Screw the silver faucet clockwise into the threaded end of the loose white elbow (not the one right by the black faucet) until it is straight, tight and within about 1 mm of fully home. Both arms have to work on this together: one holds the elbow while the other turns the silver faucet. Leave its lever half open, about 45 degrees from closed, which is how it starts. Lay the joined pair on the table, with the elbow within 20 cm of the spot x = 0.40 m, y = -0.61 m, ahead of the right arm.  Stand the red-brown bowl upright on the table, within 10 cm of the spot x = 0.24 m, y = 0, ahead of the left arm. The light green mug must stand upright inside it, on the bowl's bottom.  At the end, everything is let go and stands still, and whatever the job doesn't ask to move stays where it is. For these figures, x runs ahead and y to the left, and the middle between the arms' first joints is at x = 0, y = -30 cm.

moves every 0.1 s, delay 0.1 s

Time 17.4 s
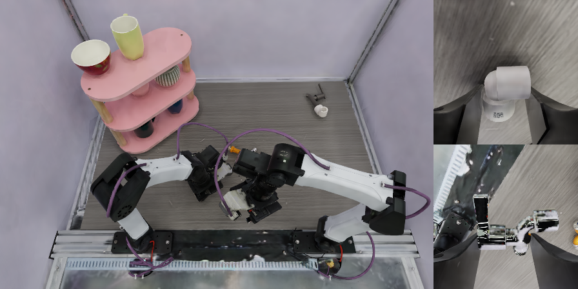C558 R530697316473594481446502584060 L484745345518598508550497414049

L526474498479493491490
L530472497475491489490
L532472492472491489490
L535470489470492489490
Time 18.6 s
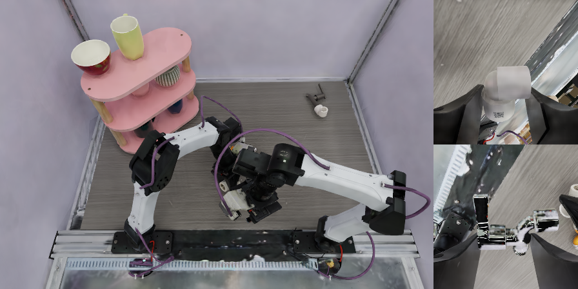C558 R530697316473594481446502584060 L514729345542579456558439446049

L533469488475493489490
L535465489472492487490
L535464489470492486490
R494504503499501499490 L530463488469492486490
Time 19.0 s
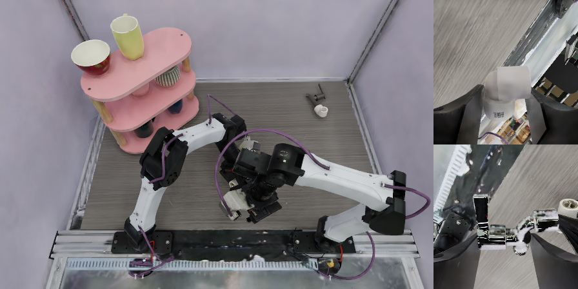C558 R530697316473594481446502584060 L522725343550566445557426463049

R487508507498503498490 L527461489468492486490
R480512512497502499490 L523462490470493486490
R477514515496502500490 L519464491474494487490
R479512515496501502490 L516466493478495489490
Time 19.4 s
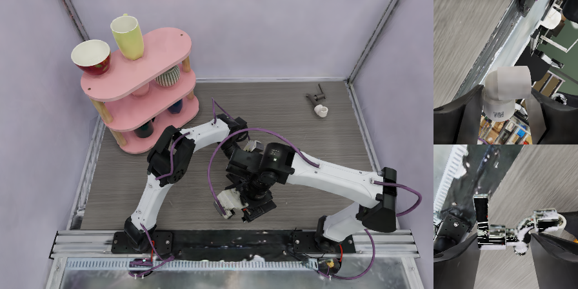C558 R525700319476595480447504585060 L527720340559547434552416486049

R481508513496500504490 L513468495481496490490
R487504507497499504490 L511473496485497492490
R489503504498498504490 L509477498489498493490
R492503503499497503490 L507479499492498494490
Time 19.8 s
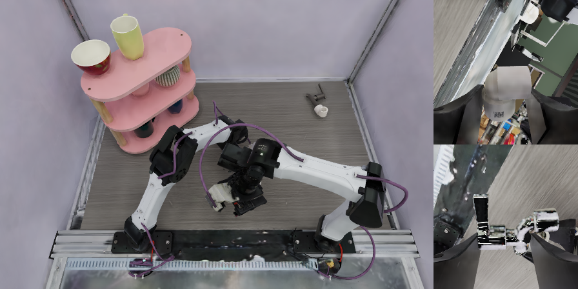C558 R521703323475595480448505585060 L529717339562538431549413497049

R492504505500497502490 L506481500494498494490
R493505505 L506482501494498495490
R493506506501498501490 L505483501495499495490
R494505507 L505484501496499495490
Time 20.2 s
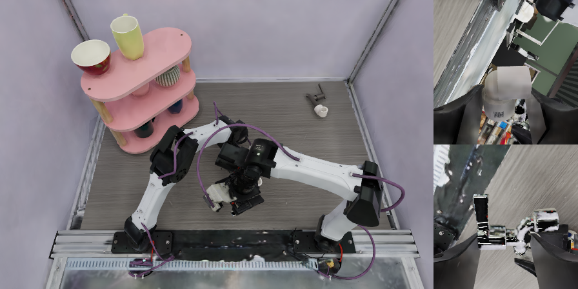C558 R519704324474595480446503584060 L530715338563534430548412501049

R495505507502498501490 L504488501497499496490
R497504506 L501494500498500498490
R499502505 L500498500
R500501504
